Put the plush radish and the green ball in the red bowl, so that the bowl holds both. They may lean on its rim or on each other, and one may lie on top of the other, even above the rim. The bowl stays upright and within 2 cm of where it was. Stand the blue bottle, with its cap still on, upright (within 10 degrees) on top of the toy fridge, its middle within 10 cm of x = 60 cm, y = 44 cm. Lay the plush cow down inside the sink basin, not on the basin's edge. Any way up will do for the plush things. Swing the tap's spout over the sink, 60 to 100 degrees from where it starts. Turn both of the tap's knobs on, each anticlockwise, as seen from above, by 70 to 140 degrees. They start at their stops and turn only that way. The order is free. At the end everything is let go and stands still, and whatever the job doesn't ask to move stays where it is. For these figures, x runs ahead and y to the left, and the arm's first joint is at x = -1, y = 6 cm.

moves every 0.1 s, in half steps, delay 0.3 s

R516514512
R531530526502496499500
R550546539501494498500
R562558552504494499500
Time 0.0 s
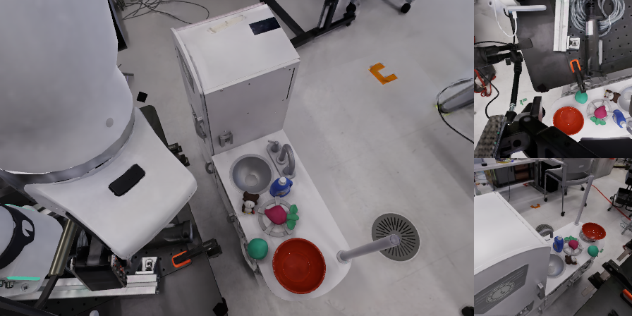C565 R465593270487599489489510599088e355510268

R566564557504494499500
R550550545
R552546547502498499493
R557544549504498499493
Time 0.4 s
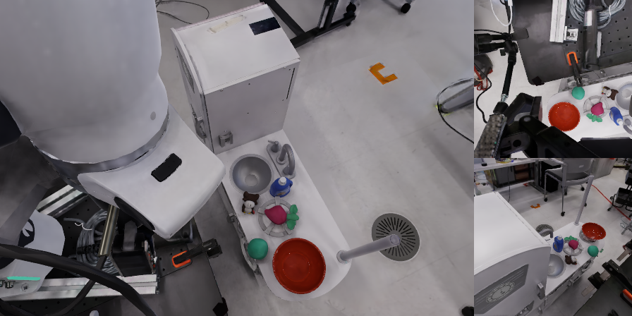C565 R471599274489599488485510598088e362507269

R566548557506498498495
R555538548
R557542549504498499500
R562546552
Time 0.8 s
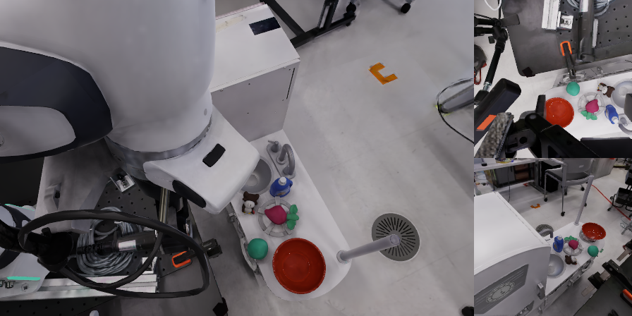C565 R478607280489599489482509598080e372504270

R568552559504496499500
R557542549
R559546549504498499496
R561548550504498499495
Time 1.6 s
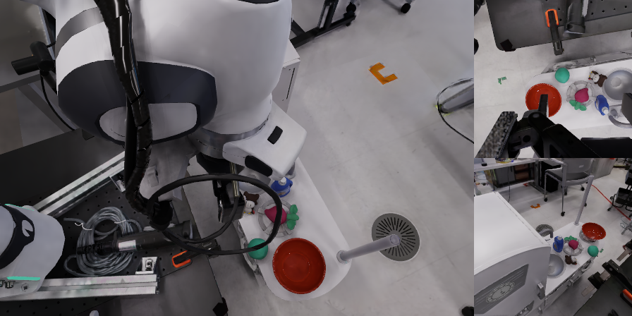C565 R493621292491599490476508597076e393502275

R563562556506496498500
R552550547
R552556547506498498495
R553560549506498498495
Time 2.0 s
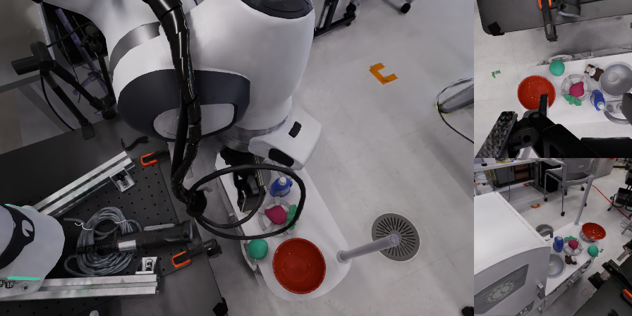C565 R500628297492599490473507596076e404503278

R556568552506496498500
R547556544
R547560544504496499500
R550564545506496498500
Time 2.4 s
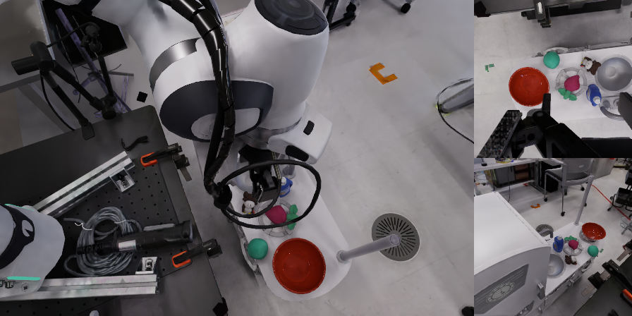C565 R506637303493599491471506595070e414506281

R551572549506494498500
R542560541506496498500
R542566541506496498495
R544570541506494498495
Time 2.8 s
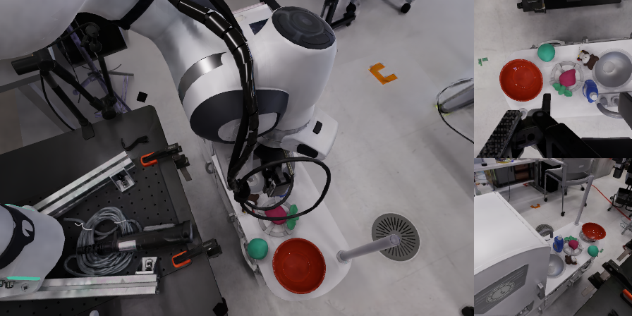C565 R511646308494600492468506595070e424510285

R545578545506494498500
R539564538504494499500
R537570539504494499500
R539574538506492498500
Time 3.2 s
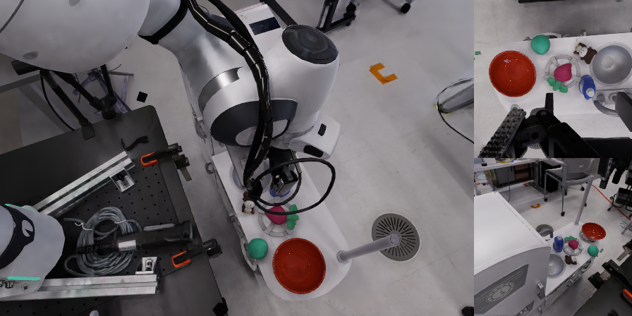C565 R516656313495600493466505594065e432515288

R541582540505490496500
R535566531503492497500
R533572532503492497495
R535576531503490497495
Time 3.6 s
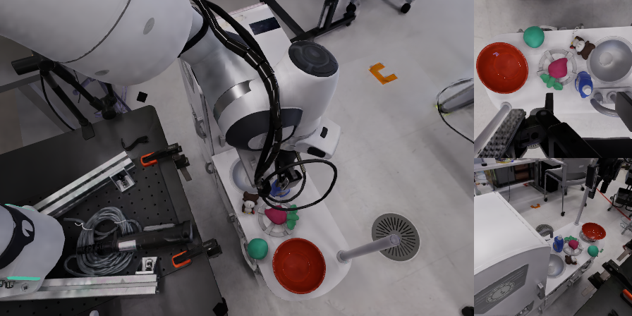C565 R520666318495600494464504593065e441522291

R536584535503490497500
R532570528503490497500
R532576528503490497500
R534578529503490497500
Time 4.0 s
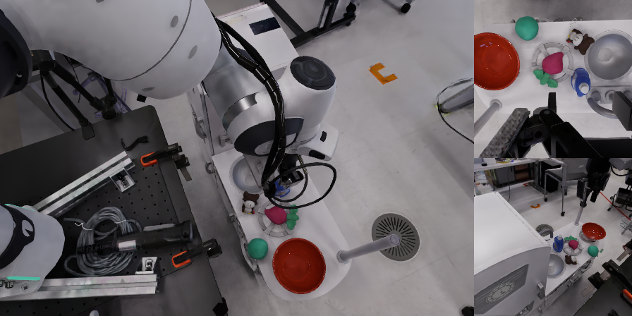C565 R523676322496600495462503592060e447529294

R537586532503490497500
R532570528503490497500
R532576528503490497495
R534580529503488495495
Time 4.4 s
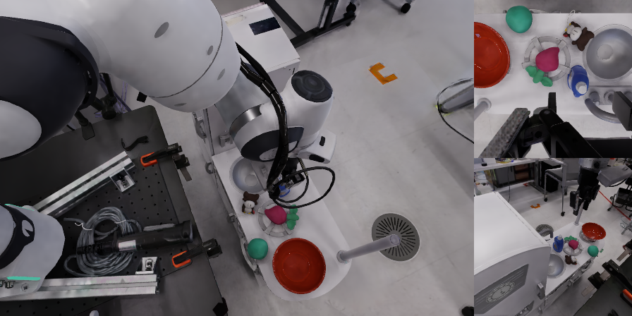C565 R526687325496600497459502591060e454538297

R537588532503488495500
R532572528503490495500
R532574528503490495500
R531568526501490496500
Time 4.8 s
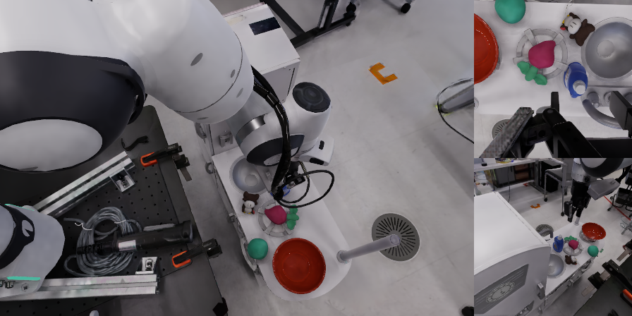C565 R529698329497600498456501590055e459547299

R530564524501490496500
R528558523501490498500
R525550521503492497500
R521536514503494497500
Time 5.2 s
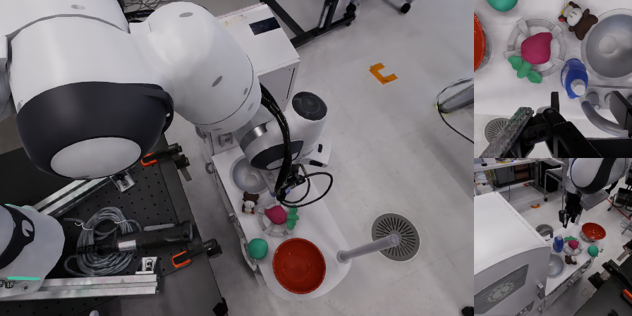C565 R531708332498600498454500589055e462557301

R521528513501494498500
R518524511501494498500
R516522512501494498500
R514524510501494498500
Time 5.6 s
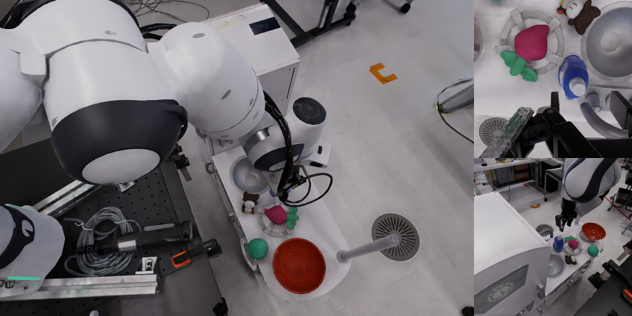C565 R533715335498600499452500588055e464564302

R511524509501494498500
R511524509501492498500
R511520509501492498500
R511514509501494498500
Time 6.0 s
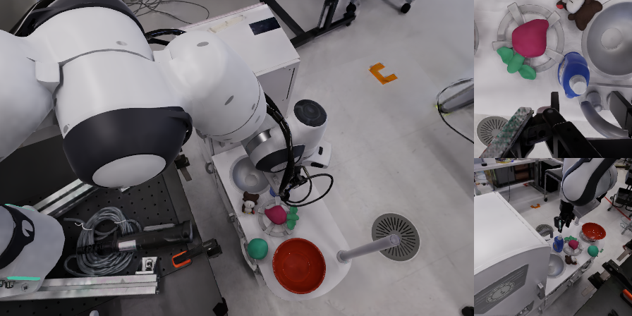C565 R534718336499600499452500588055e465567303

R511510507
R510506505
R507504504
R505502503
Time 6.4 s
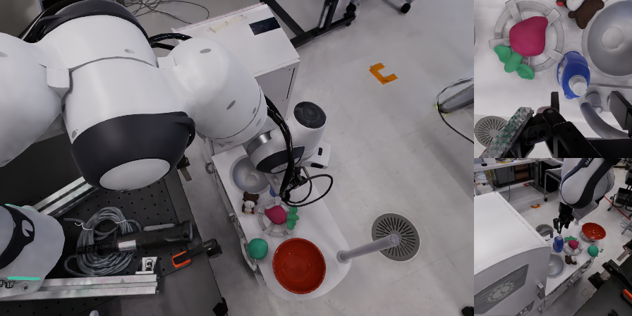C565 R535720336499600500451500587055e465569303

R505502503
R505502503
R502504501
R502502501
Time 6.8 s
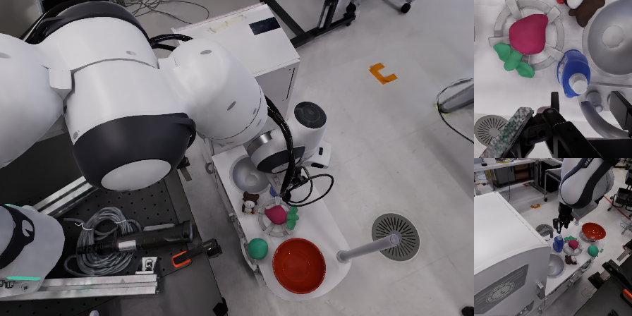C565 R535721337499600500450500587055e465570303

hold
hold
hold
hold
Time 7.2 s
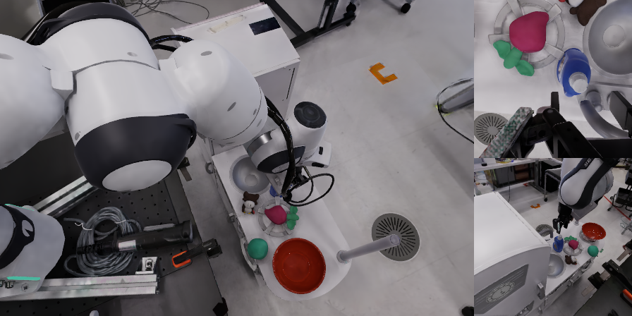C565 R536721337500600500449500586055e465571303

hold
R498506501500506500500
R498510501500514500500
R499526502500524500500
R497542505500536500500
R499550504500532500500
R502552506499524498500
R504546505498516499500
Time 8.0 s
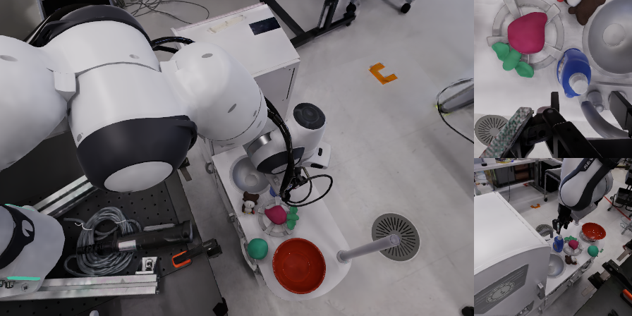C565 R536722337500600500453500588055e465572303

R505538503498514499500
R507524502498512499500
R508518500498510499500
R508516500498510499500
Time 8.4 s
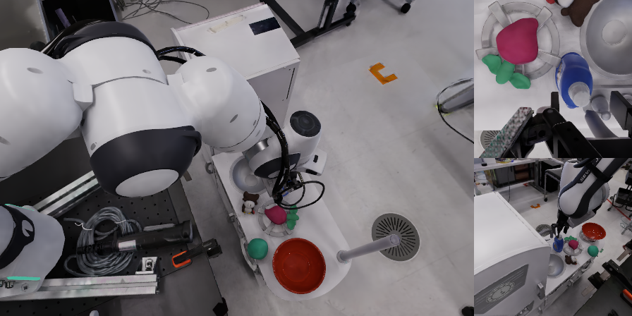C565 R535730338499600501460499592055e466578304

R506514498498508499500
R504518499498508499500
R502520499498508499500
R504516499498508499500
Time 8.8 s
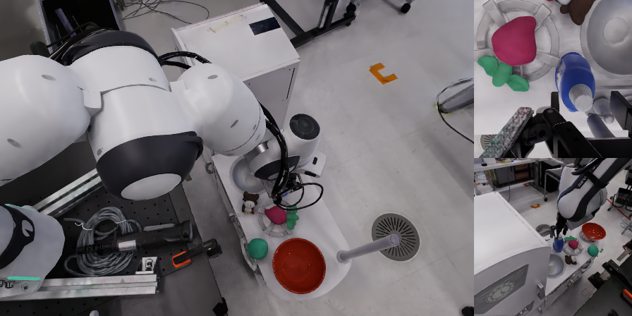C565 R535732338499600501461499592055e466581304

R504510499498508499500
R504506499498508499500
R504502499498508499500
R502500499498508499500
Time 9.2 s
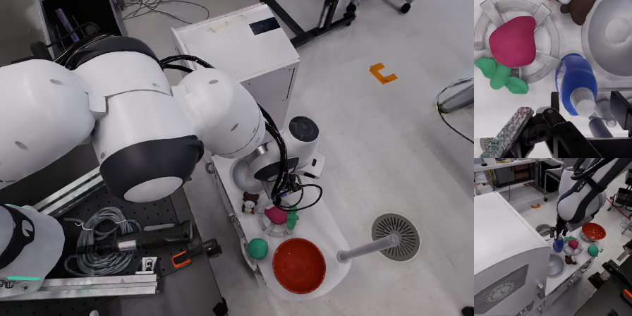C565 R535735338499600501462499592055e466583304

R501500498496508499460
R501500498496506499460
R500500500498504499460
R498502501498502501460
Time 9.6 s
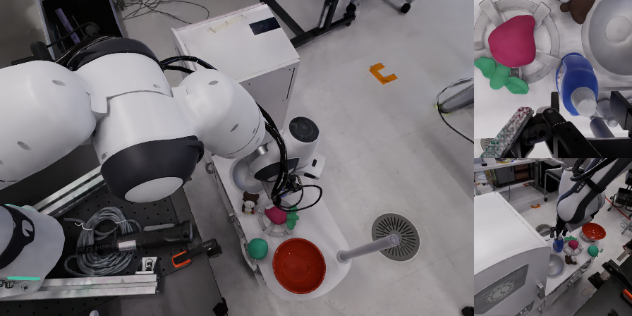C565 R536735338500600501463499593054e466584304

R499502498500502500468
R499502496500500500475
R499502496500500500475
R499502498500500500475
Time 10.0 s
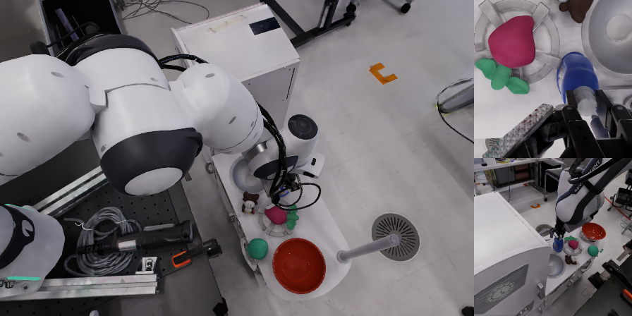C565 R536735338500600500464500593025e465584306

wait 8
R494478494
R489454491
R480412481
R470370476
R460334472
R459358475
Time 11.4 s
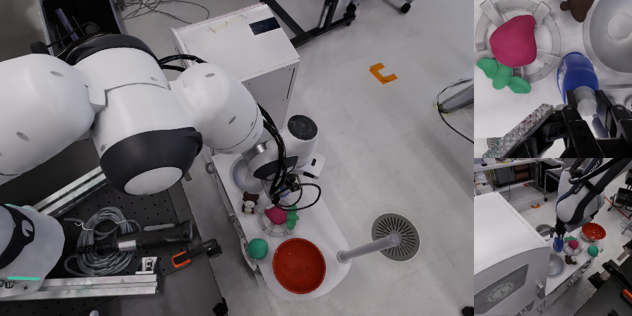C565 R536735338501600500465501594025e465582306

R449350476
R443346484498498507490
R439334494498498507490
R444366496498498507490
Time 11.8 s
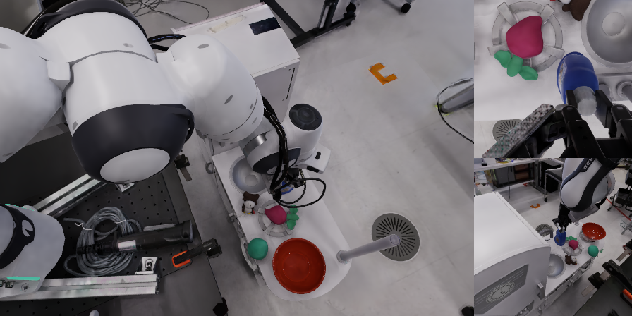C565 R536719336503600500465501594025e464568305

R442358507498498507490
R438352517499498509490
R437338528499498509490
R444370521498498507490
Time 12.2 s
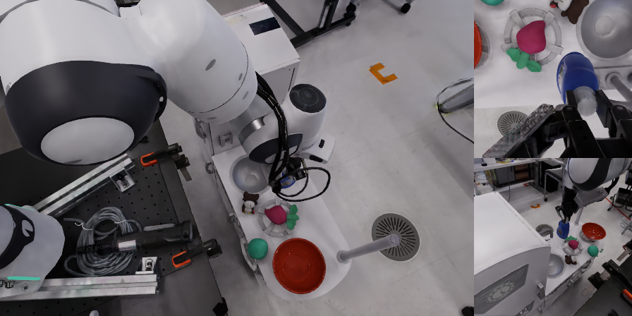C565 R534702335503600500465501594025e459552303

R444362521498498507490
R444358521498500507490
R443344526498500507490
R442330530498498507490
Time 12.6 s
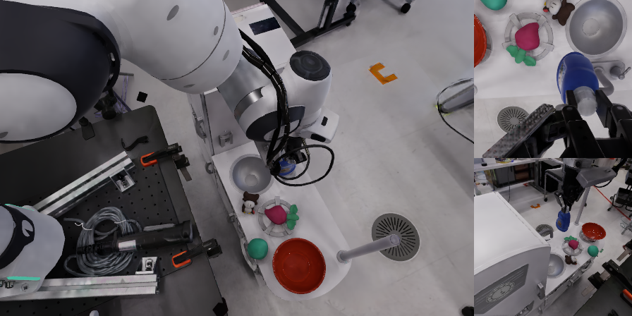C565 R531686339503600501465500594025e454541302

R446368521498498507490
R444368521
R440370531
R438358544
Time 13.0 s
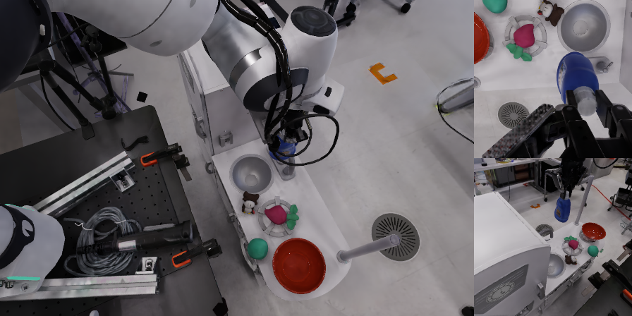C565 R529666344502600500465501594025e445529300

R433354562
R429354576
R433380581
R439406580
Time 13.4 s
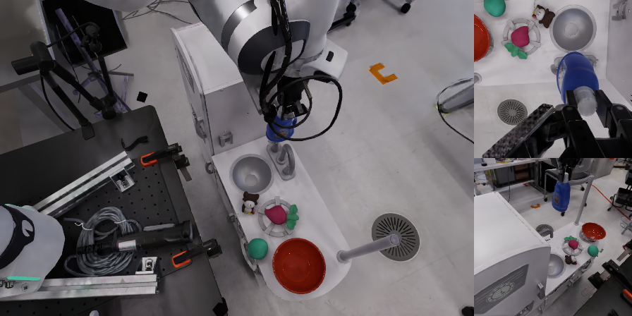C565 R525649350502600500465500594025e437521299

R444428576
R458450548
R461460552
R459466559
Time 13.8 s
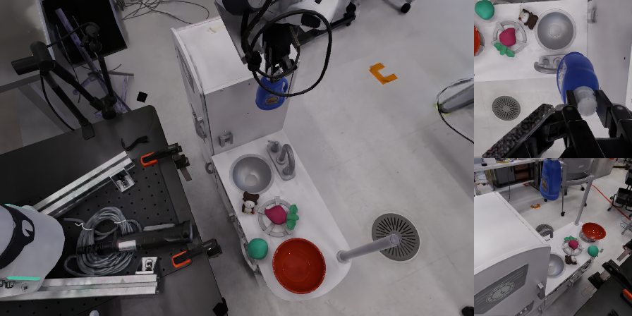C565 R518633364502600501465500594025e429516299

R455466572
R462474560
R465482563
R466488567
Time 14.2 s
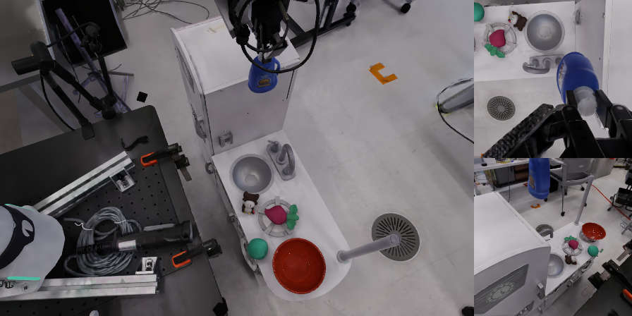C565 R513629373501600501465499594025e428516302

R465492578
R473492561
R473492563
R474492565494498500490
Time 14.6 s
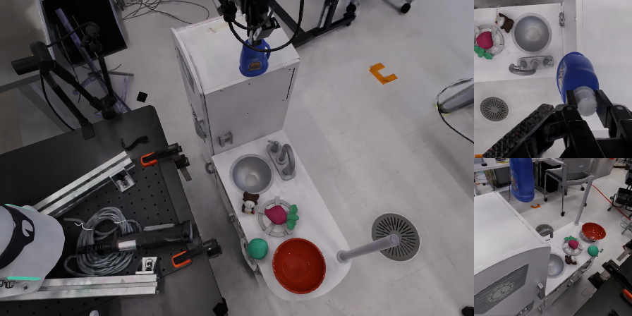C565 R508628384500600502465498594025e427518305

R471490576494498500490
R476490558494498500490
R475498560494498500490
R476506560494498500490
